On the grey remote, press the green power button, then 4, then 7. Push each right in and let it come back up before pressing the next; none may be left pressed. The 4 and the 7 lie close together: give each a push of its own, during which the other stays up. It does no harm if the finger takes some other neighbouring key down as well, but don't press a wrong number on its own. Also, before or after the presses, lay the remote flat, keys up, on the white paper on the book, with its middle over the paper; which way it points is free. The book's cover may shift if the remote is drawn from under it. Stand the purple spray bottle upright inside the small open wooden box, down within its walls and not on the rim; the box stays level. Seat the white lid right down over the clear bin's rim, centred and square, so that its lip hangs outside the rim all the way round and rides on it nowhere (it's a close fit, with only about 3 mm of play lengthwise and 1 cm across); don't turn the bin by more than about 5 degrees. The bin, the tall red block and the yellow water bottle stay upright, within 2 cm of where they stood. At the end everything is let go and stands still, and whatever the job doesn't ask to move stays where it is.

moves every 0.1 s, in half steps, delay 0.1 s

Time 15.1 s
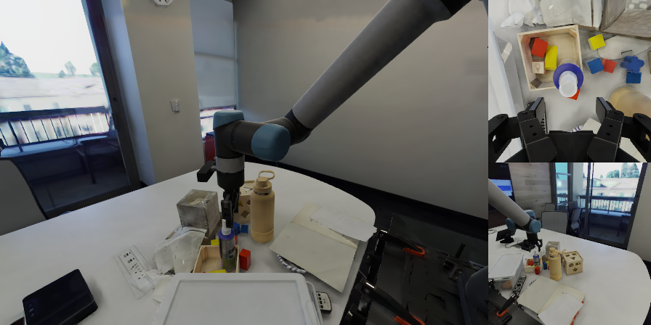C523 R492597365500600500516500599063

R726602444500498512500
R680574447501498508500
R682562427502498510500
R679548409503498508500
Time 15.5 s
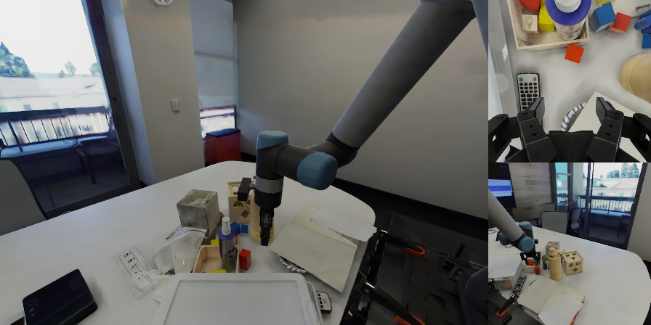C523 R516609361496600500515501599063

R681538392504496510500
R671526384504496510500
R646512390503498508500
R607502411503498506500
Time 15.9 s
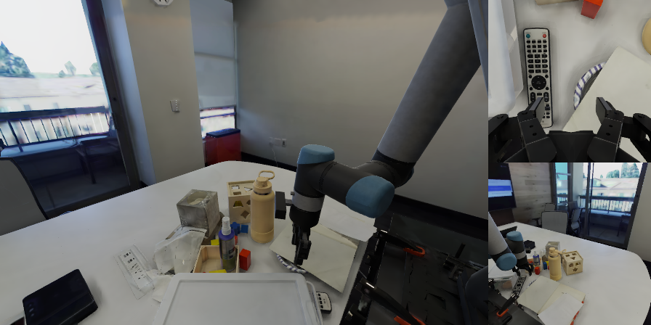C523 R537615349492600501514501599063

R569498440
R538496463
R519496481
R509496492
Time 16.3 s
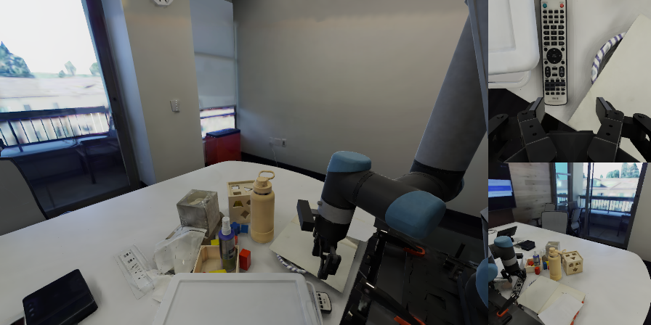C523 R548615341491600501513500599063

R504496497
hold
hold
R498508498
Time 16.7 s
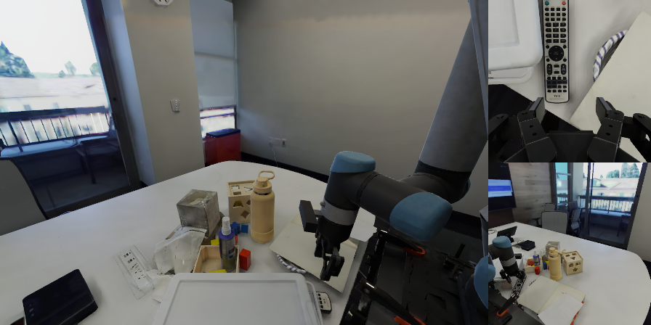C523 R549615340490600501513500599063

R494532491
R493562481
R492586467
R495598456
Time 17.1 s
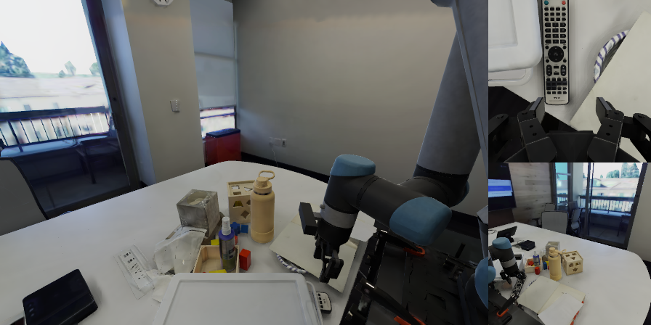C523 R548618340490599502513499599063

R499586458
R500564465
R502540475
R501524484
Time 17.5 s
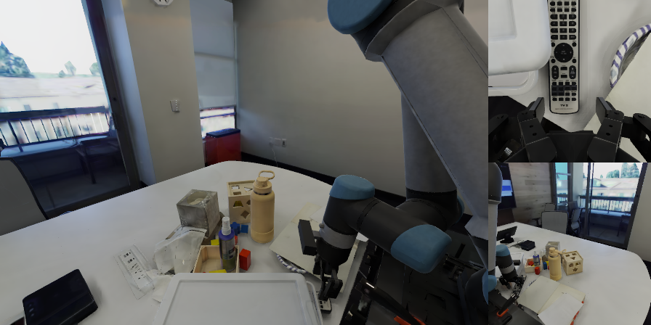C523 R547628335490599502513499599063

R502514489
R501508494
R501506494
R501504496
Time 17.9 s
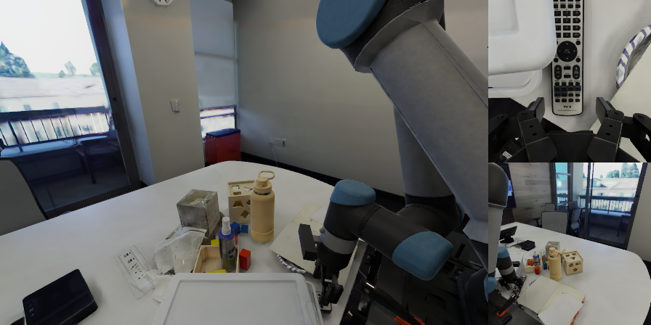C523 R547630334490599502513499599063

R501504496
R500502500
hold
hold
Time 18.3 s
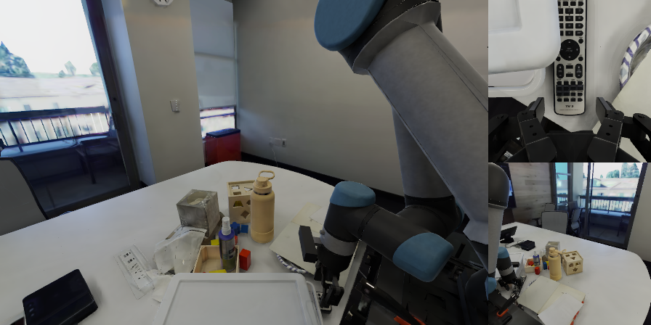C523 R548630334490600502513500599063

hold
R498510500
R496522501
R496534501
R494542499
R494546499
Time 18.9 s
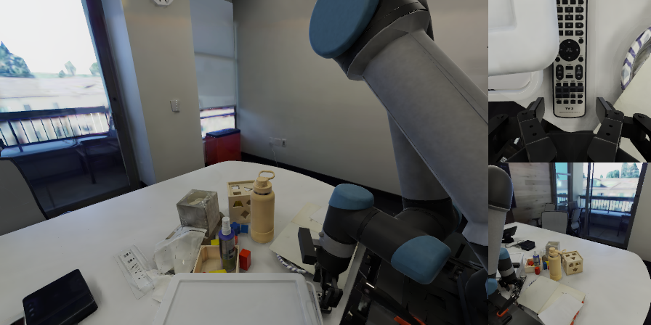C523 R547632334490600502513500599063

R494540499
R496536499
R496534499
R496528501
